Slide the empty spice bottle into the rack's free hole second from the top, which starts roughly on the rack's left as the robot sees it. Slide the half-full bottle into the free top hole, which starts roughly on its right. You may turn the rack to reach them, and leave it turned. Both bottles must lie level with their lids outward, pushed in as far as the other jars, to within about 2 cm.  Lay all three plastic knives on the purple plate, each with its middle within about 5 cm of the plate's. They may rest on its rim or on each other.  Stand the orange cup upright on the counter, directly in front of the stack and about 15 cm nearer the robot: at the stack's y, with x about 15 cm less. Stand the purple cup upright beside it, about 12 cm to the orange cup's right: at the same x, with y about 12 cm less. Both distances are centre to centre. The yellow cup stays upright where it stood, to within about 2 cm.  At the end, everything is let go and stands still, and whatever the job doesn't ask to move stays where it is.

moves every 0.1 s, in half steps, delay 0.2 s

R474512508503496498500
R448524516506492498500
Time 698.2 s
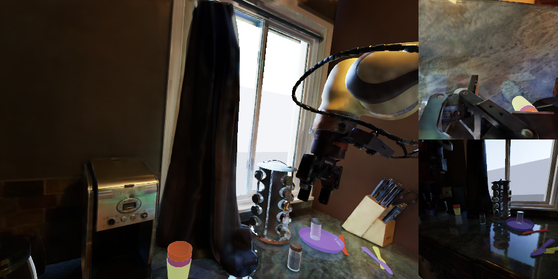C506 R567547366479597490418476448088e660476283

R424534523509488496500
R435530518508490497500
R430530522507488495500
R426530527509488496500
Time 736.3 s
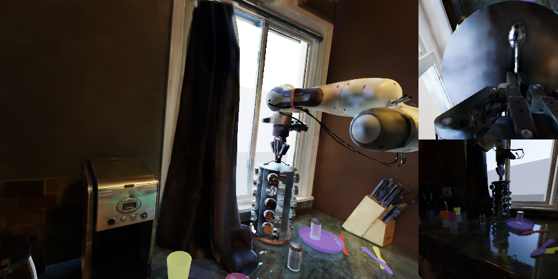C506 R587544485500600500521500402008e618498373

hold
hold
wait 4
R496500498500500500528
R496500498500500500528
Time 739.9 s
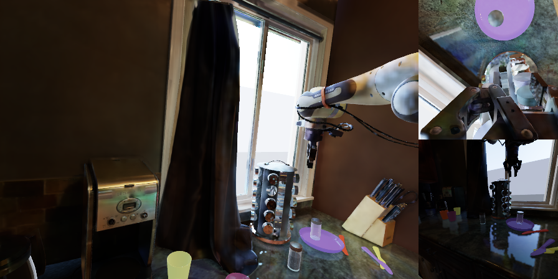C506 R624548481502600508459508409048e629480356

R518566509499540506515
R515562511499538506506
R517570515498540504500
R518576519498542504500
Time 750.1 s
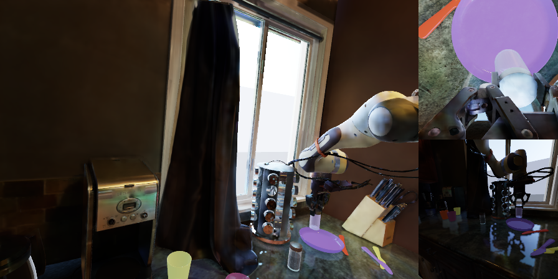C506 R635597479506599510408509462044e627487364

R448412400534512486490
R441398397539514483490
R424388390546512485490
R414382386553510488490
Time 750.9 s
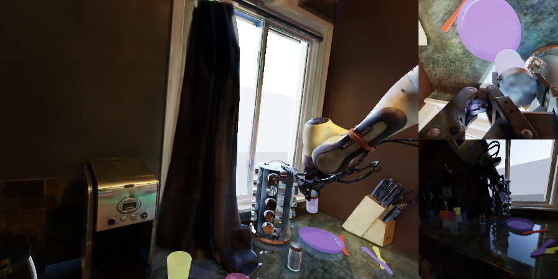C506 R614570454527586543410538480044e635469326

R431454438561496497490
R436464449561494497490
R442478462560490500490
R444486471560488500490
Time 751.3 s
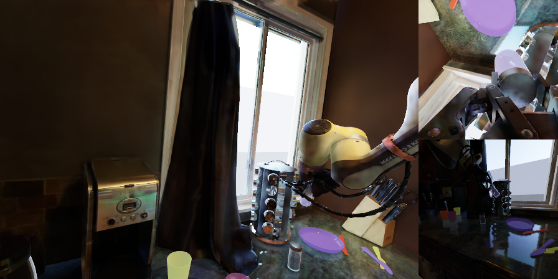C506 R601564443529566569412548491044e639467313

R448494478559486498490
R447498483559486498490
R443502488559484498490
R438506492559484501490
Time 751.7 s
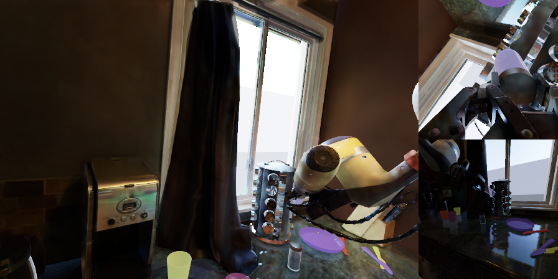C506 R594566439526546585414551498044e637467311

R431510492559482501490
R426512491557480502490
R420516490557478502490
R417518489557476502490
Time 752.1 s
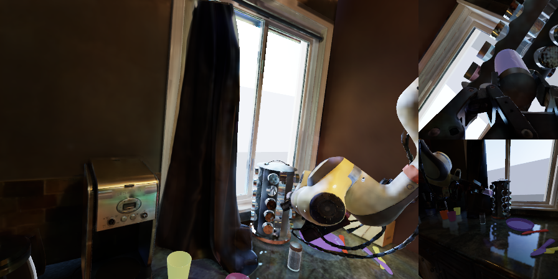C506 R588568437522520596416553508044e630468317

R415522493556476500490
R414528499554474501490
R428526518539478504490
R445524536523484506490
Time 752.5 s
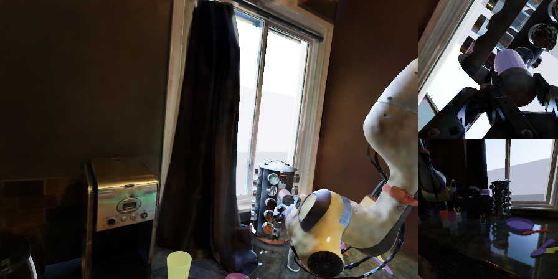C506 R580570434514491599417553517044e619471330

R457514547515488507490
R467500547510490508490
R475496541508492509490
R479496536506492508490
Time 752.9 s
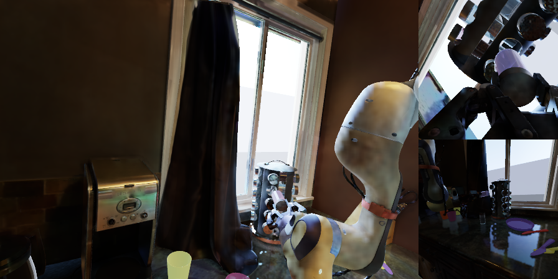C506 R576574438509481598417553518044e610477341

R480496531506492508490
R480498528506492508490
R480498528505492507490
R481498525505492507490
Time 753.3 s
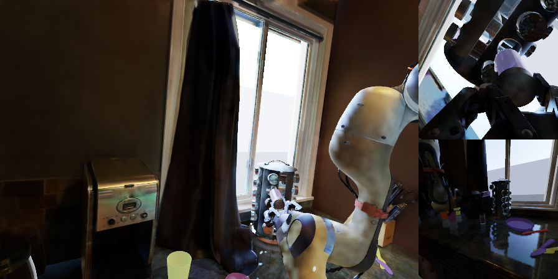C506 R576574442509480597417552519044e609479344

R480498521503492508490
R481496515503492508490
R481496511503492508490
R481494511503492508490
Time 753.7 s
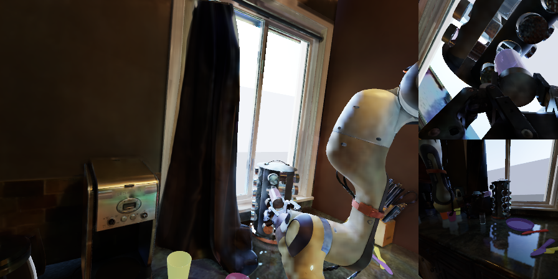C506 R576575444509479597417552519044e609479345

R482494510503492508490
R486496507502492506490
R491498504501496504490
R494500502
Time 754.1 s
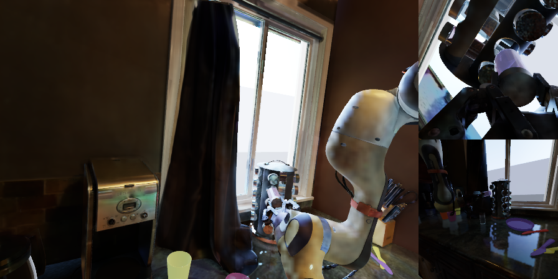C506 R574574445507478597415550517044e609480346

R494500499
R496500498
hold
hold
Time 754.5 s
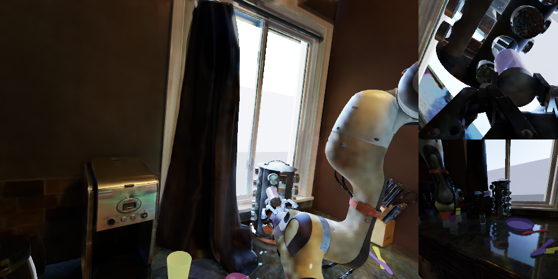C506 R573574445506478597414549517044e609480346

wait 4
R501504502502496499490
R499506506503492498490
R501504504503494498490
R504504502
R504500499
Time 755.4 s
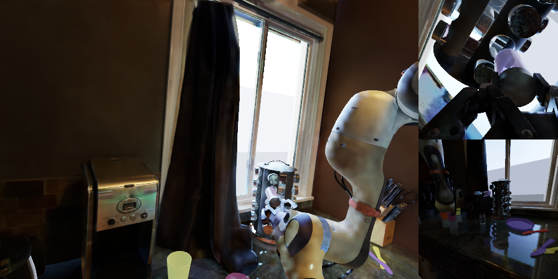C506 R572575446504478597414549515044e609480347

hold
R502496499
R502496499
hold
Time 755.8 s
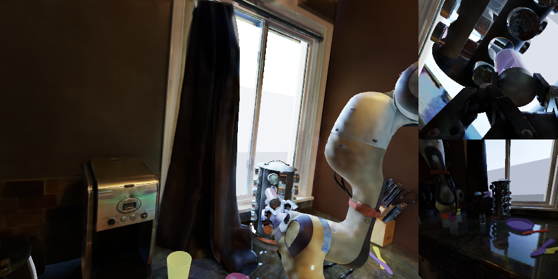C506 R573575446504478597414550515044e609480348

hold
hold
R498498497
R498498497
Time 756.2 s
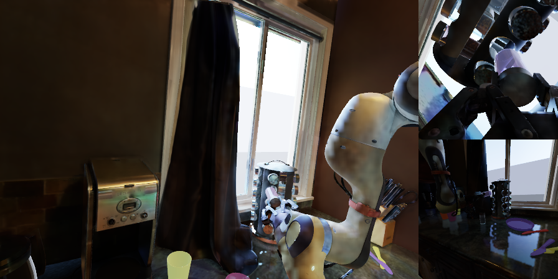C506 R573575446504477597414549515044e609481348

R498498497
hold
hold
hold
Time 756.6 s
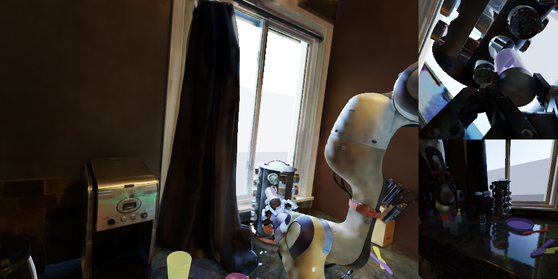C506 R573575446503477597414550515044e609481348

hold
R502498503
R503500508
R503500515
R500502522
R498504526
R498506528
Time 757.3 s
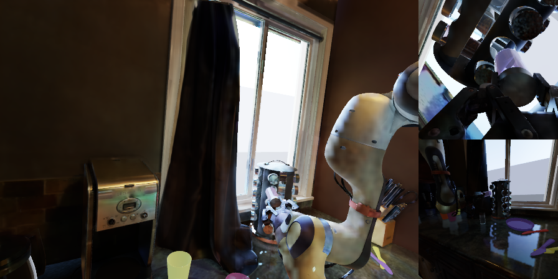C506 R574575446503476597415550515044e609481348

R496512529
R496518529
R497522527
R497524527
